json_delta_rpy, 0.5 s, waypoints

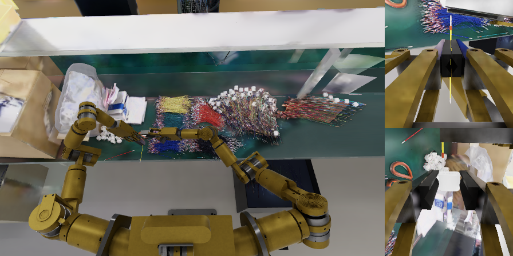R 484 238 190, 20 91 -37, 2 38 93, 28. L 431 252 191, -2 -37 -93, -5 -93 37, 0. Camera -14 -48 1226, 46 2 -89, -1 -100 -2

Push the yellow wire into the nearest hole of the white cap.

{"right": {"position": {"x": 0.0, "y": 0.0, "z": 0.1}, "grip": 0.00}, "left": {"position": {"x": 5.6, "y": 0.1, "z": -0.2}, "rotation": {"roll": -0.1, "pitch": -0.2, "yaw": 0.7}, "grip": 0.00}}
